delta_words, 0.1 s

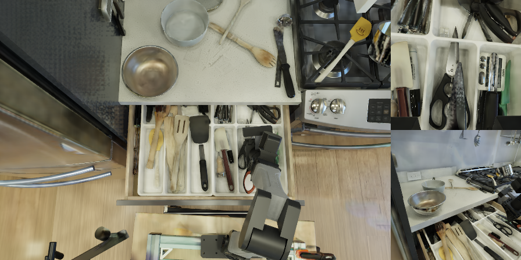R 219 1059 141, 4 90 44, 99 -8 8, 21. Camera 1022, 1 97 23, 100 -1 0

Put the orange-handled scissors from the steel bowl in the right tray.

R right 8 down 14 away 18 tipaway 5 ccw 1 tipright 2 close 20
